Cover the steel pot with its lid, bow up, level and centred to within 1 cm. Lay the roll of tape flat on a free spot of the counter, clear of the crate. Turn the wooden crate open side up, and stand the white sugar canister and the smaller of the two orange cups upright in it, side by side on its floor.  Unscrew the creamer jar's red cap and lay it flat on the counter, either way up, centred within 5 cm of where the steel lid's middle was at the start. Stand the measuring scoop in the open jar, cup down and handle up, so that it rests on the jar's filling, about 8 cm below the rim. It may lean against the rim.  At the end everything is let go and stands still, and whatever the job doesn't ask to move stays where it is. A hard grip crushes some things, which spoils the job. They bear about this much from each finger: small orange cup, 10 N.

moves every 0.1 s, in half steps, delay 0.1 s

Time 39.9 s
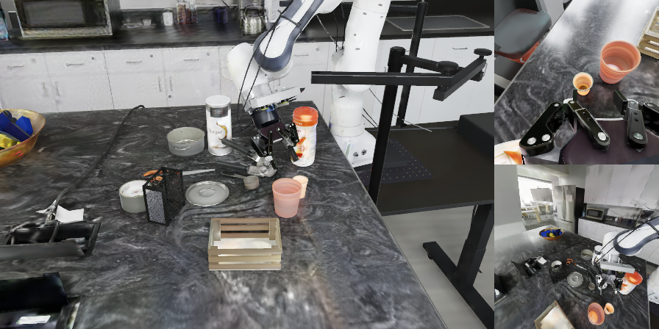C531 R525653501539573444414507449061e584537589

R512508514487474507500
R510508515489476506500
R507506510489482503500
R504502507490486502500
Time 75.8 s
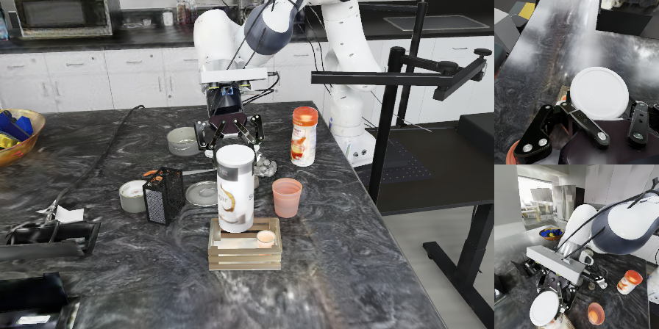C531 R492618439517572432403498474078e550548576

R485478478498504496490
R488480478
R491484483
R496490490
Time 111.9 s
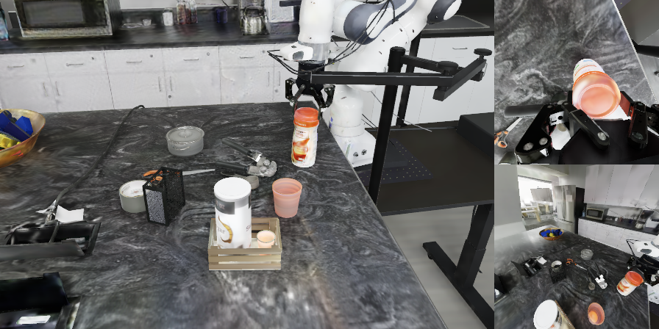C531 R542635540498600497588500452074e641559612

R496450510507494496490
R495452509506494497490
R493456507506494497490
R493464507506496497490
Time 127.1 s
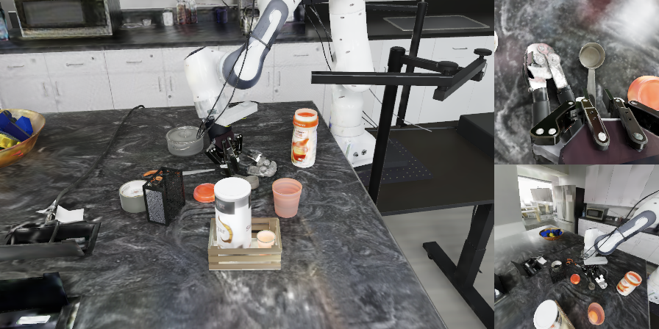C531 R487668516528593475434500425029e553543589

R497530511504498507500
R497526511504498507500
R497520511504498507500
R497514511504500507500
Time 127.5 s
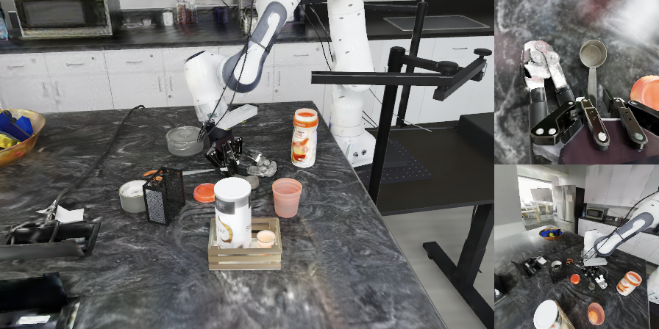C531 R487670516528593475434500425029e552544589

R497512511504500507500
R497510511504500507500
R497510511504500507500
R499508510503500506500
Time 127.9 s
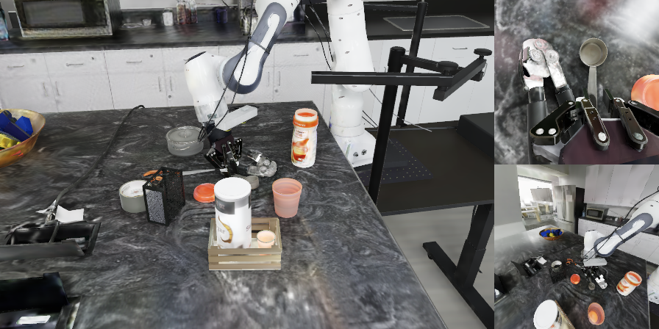C531 R487671517528593476434500425029e551544589

R500504508
R500500506
R502496504
R502496504
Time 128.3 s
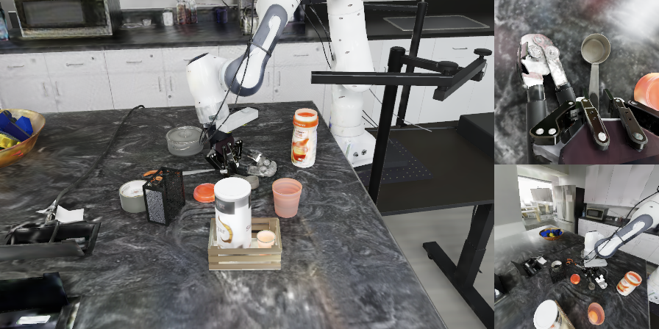C531 R487672517526594476434499424029e551544589

R502496504
R503496503
hold
hold
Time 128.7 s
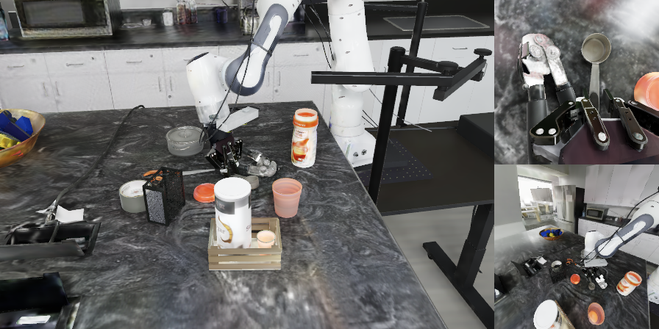C531 R487672518526594477434499425029e552544589

hold
hold
hold
hold
R501500499500500500472
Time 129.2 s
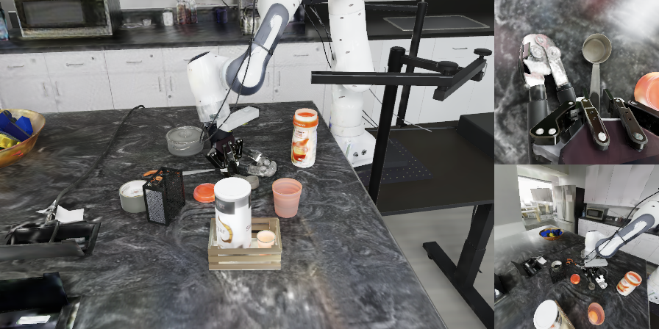C531 R487672518525594477434499425029e552544589

R499500499500500500472
R499500499500500500474
R499500499500500500484
R499500499500500500485
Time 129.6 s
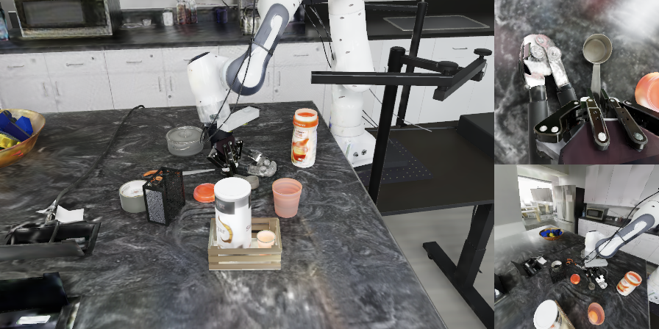C531 R487672518525594477434499425016e553543589

R499500499500500500485
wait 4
R497454492497494500490
R497410486493488502490
R503390489484476502490
R513388493473464502490
R521402498466456504490
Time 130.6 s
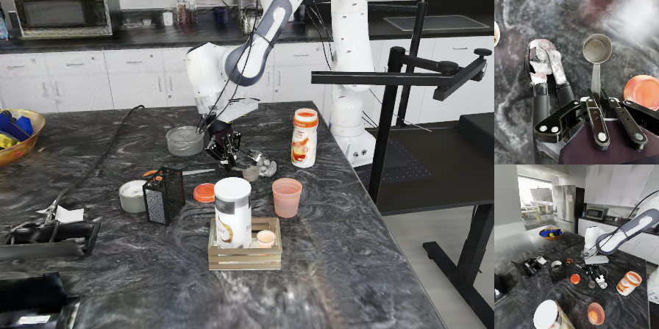C531 R486663517525594476438496421016e557542589

R524418507462452502490
R524426509460452504490
R524430509460452504490
R526432508461454507490
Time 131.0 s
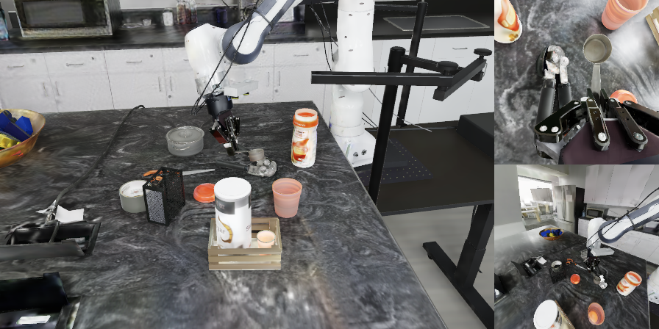C531 R489651517528590468457482411016e564539591

R526430508459454508490
R526428505456454511490
R527428506458454512490
R526428508456456514490
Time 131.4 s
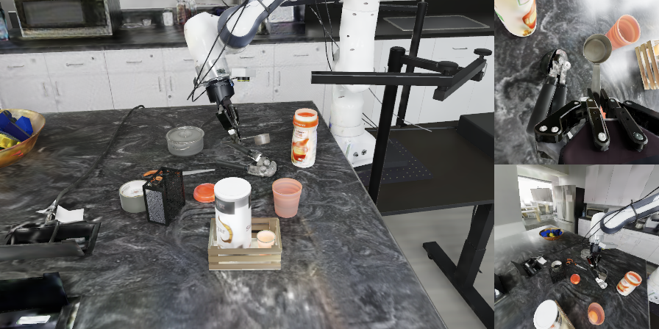C531 R491641518533586460479465409016e570538592

R526428508456458514490
R524428507455458515490
R524430507454458517490
R523428505454460519490
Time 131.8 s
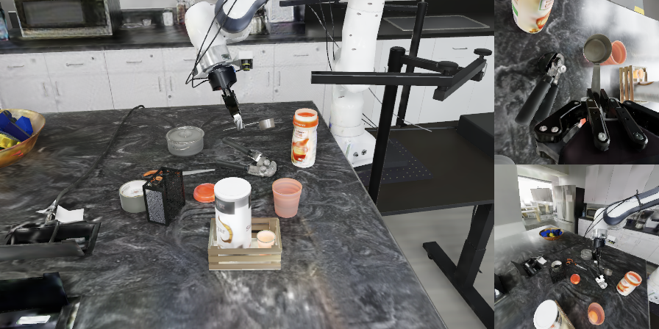C531 R494632519536580452500449414016e575537593

R523428505454460519490
R523428505452462521490
R523428505452462521490
R523430505451464522490
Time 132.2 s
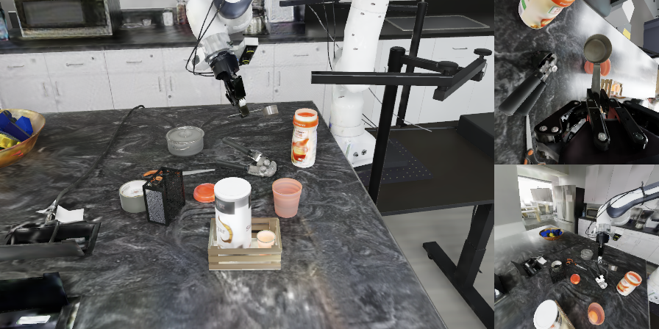C531 R497622521539573445521434428016e579536594

R523432505451464525490
R524434507451466525490
R526436508450468527490
R528440508450468527490
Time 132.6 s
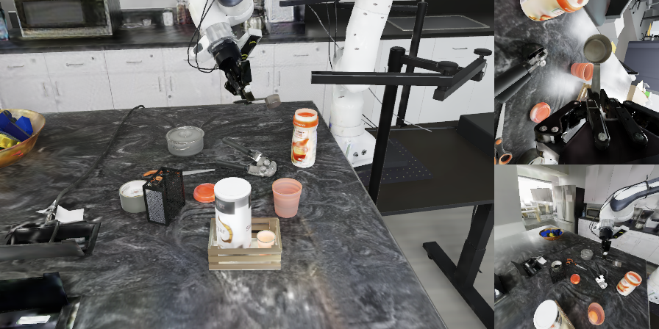C531 R500614522542566438540425447016e583536595

R530444509450470529490
R533448509450472529490
R537450511448472531490
R541456512448474531490
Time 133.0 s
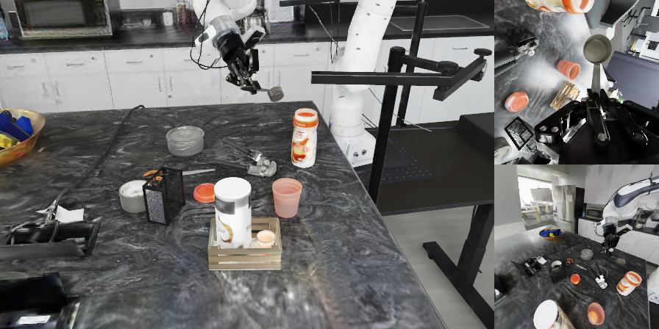C531 R504607524545558432556422470016e587536596

R543460513447474532490
R547468515448476534490
R551474516448478534490
R556480517447480535490
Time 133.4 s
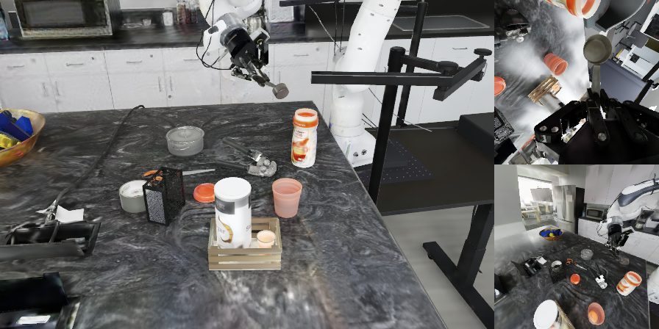C531 R510603528547549427568427495016e591536598

R560482519447480535490
R560484519446482537490
R558484520446484537490
R558484520444486538490
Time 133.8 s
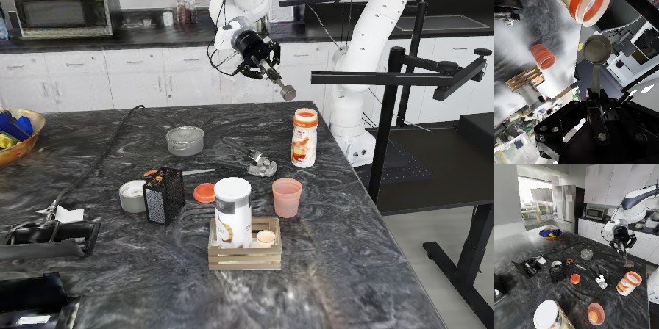C531 R519602532549540423578439518016e597537600

R558484520446488539490
R558484520446488539490
R557482519446490539490
R553482517447492538490
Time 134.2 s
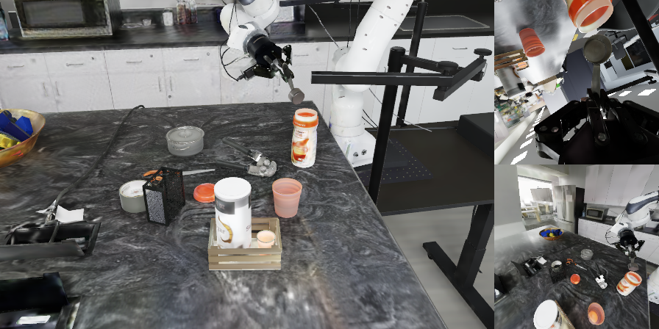C531 R528602536550530419584458536016e603538602

R546482513451496536490
R537480511457498531490
R524480504467500523490
R518480501472500520490
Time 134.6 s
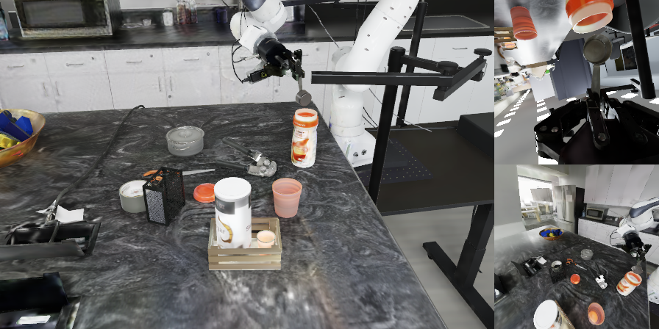C531 R536602540550522416586478546016e609539603

R513480501474500519490
R513480501474500519490
R511480503474502519490
R513482504475502518490
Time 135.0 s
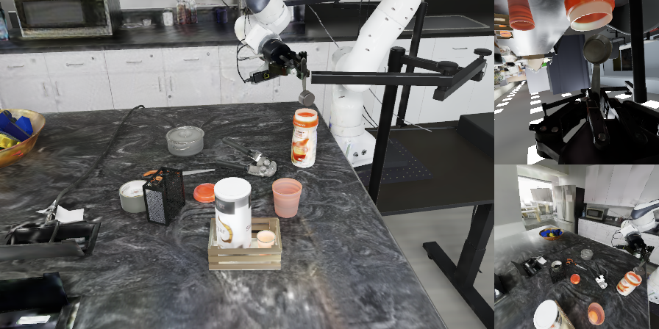C531 R539602541550519416586487549016e611540604

R513482504475502518490
R509482503478502515490
R503482500483502512490
R499482499486502509490
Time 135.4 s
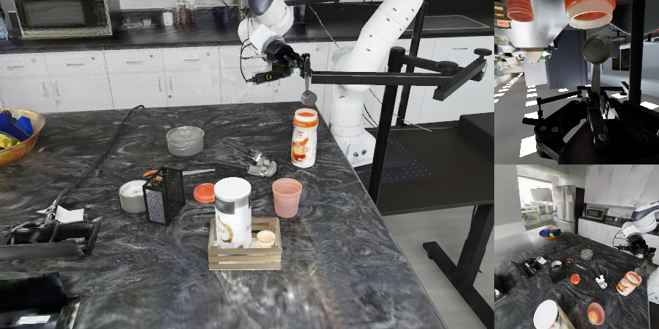C531 R541602542550515415587494550016e613541605

R496482496489502509490
R494482497489502509490
R494482497489502509490
R494484497490502507490
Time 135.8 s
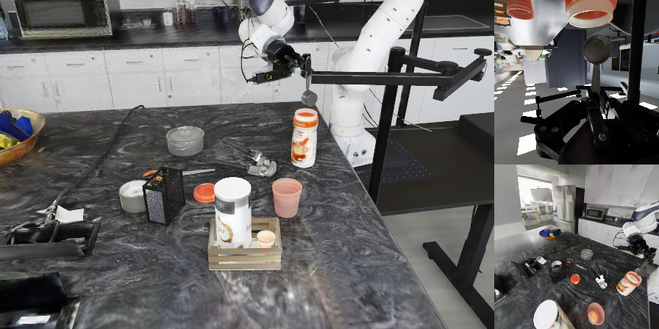C531 R541602542550515414587496550016e613541605

R494488497493502504490
R496494499
hold
hold
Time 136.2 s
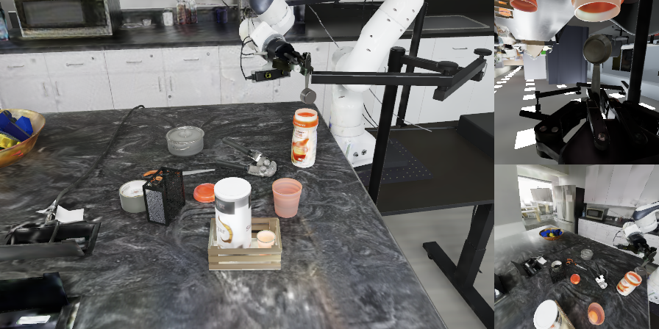C531 R541600541549513414587501549016e614541605

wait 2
R499530501
R497560503
R494588503
R492582503
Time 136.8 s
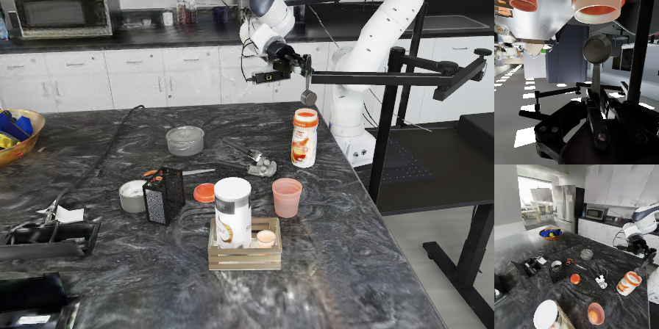C531 R541602541548511413587502549016e612540605

R492586506
R493584507
R495582509507498501490
R497576506507498501490
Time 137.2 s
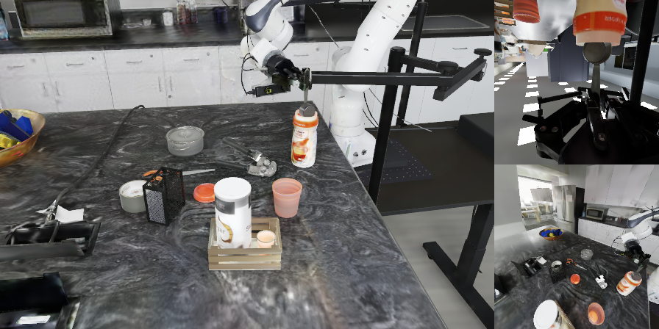C531 R541612541547510412588501547016e606538605

R499568507507496501490
R500560506507496501490
R500546506507494501490
R500542506507494501490
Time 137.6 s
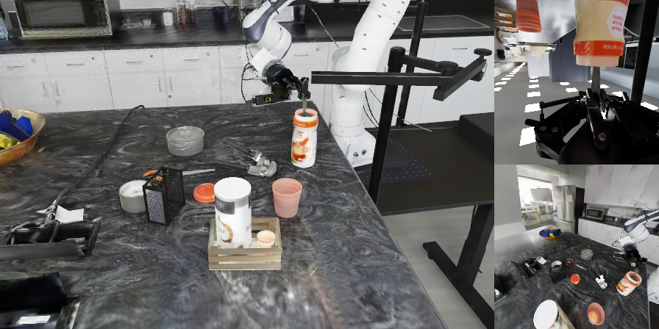C531 R540619541546509412589501547016e600537605

R502542504509494503490
R502542504509494503490
R503544506509494503490
R504544504509494503490
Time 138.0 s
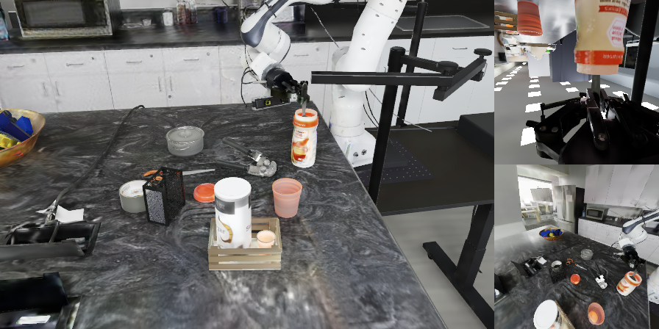C531 R540621541546509412589501546016e597537604

R504540504509494503490
R504534504509494503490
R506530506509494503490
R506526506507494504490
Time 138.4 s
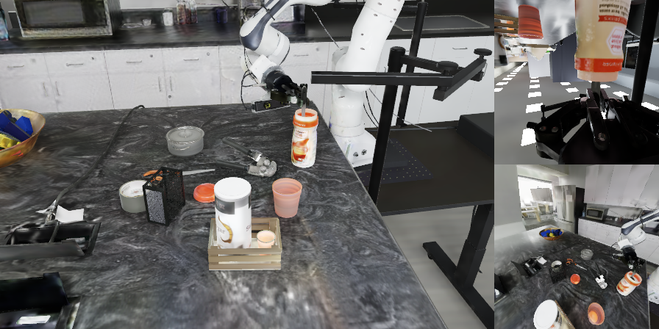C531 R540623541546509412589500546016e594536604

R506526506507494504490
R504520504506494503490
R501512501
R499506501
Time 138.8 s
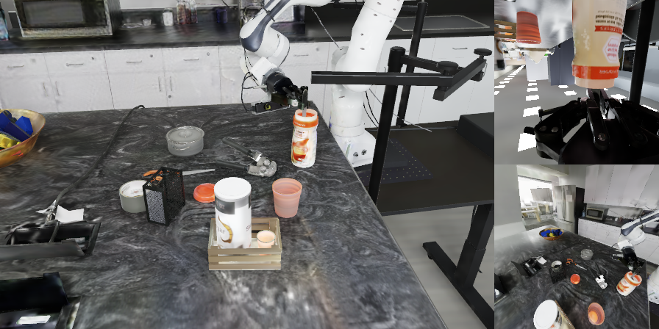C531 R541626541548512413588500548016e594536605

R496500502
R494498503
R496496502
R497496500
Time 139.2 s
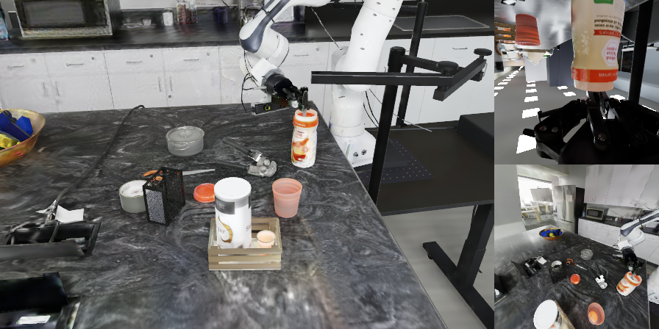C531 R541627542548512413587500549016e593536605

hold
hold
hold
hold
R501498499500500500525
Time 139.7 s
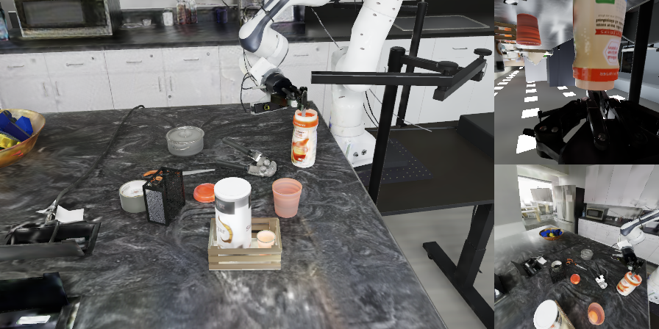C531 R540627542548513413587501549016e593536605

R501498499500500500525
R500498500500500500525
R500498500500500500516
R500498500500500500506
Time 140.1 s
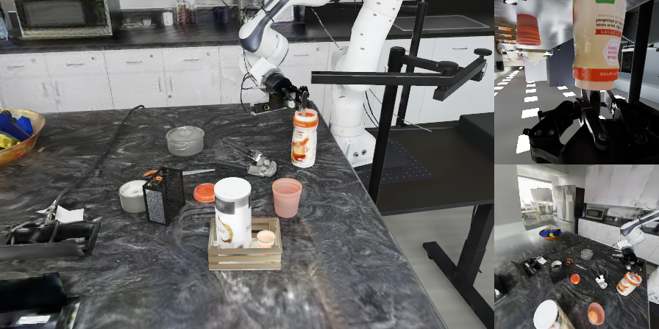C531 R540627542548513413587501549038e593536605

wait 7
R490490519
R480482539
R481482537
R466458562
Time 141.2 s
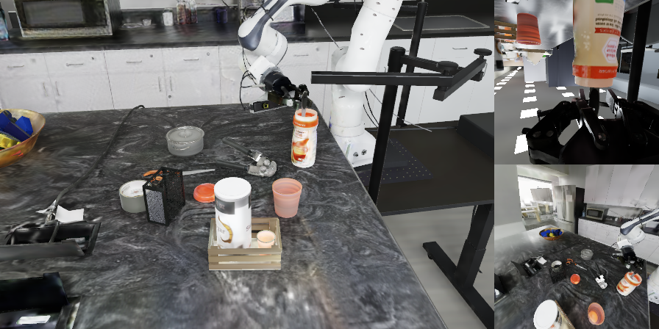C531 R539626544549513414587502549040e593536605

R455436582
R462446569
R470466546
R486488520
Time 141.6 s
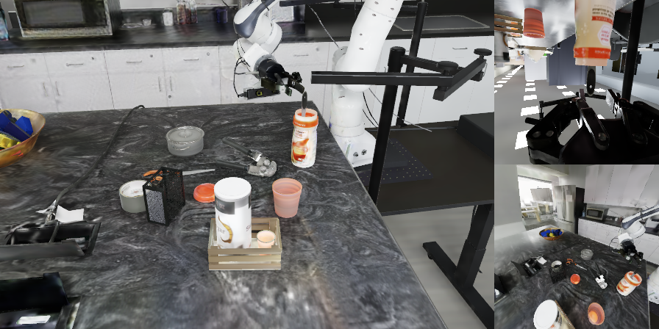C531 R534618553548513413587503549040e593536606

R499498507501498493500
R502502504501498493500
R500502503500500494500
R497500503
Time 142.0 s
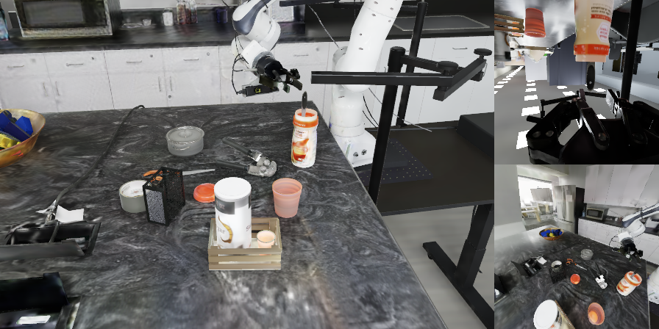C531 R533617554548513413587501549040e593536606

R497500503
R497498503
R497498503
hold
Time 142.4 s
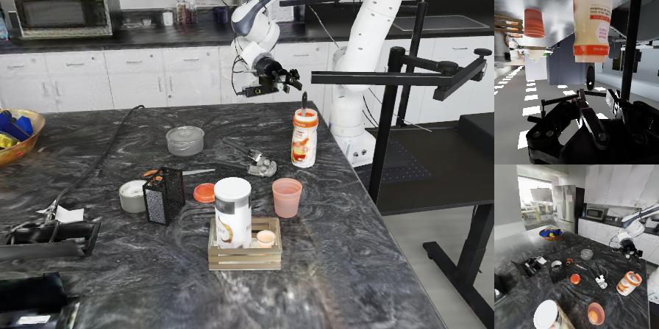C531 R533618554549512413587500549040e592536606

hold
hold
hold
hold
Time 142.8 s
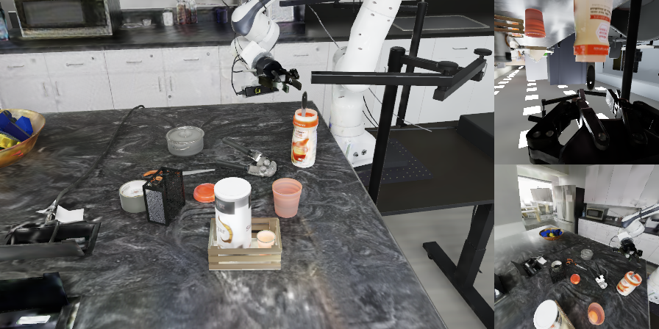C531 R533617555548512413587500549040e591536606

hold
hold
hold
hold
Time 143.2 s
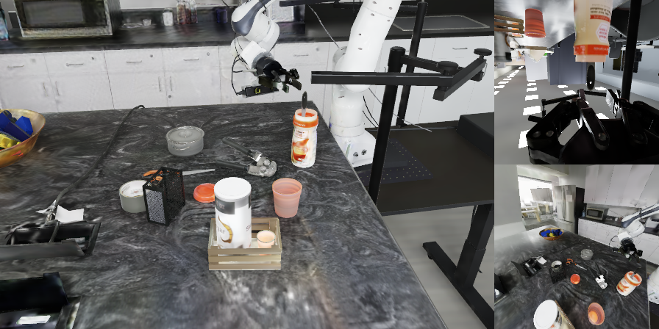C531 R533617555548512413587500549040e591536606

hold
hold
hold
hold
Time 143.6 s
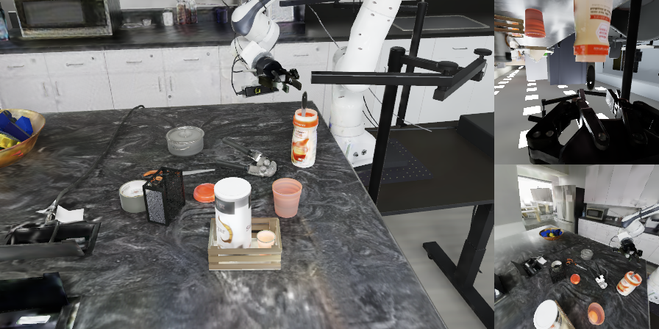C531 R533617555548512413587500549040e591536606

hold
hold
hold
hold
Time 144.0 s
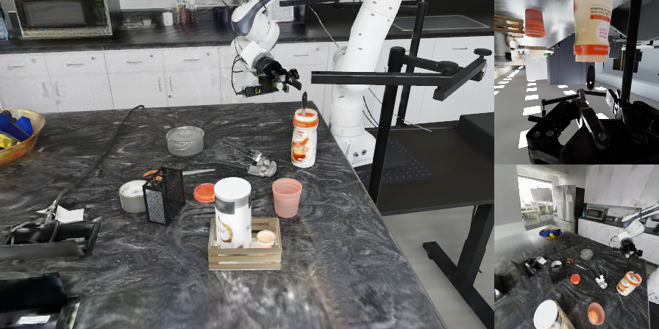C531 R533617555548512413587500549040e591536606

done
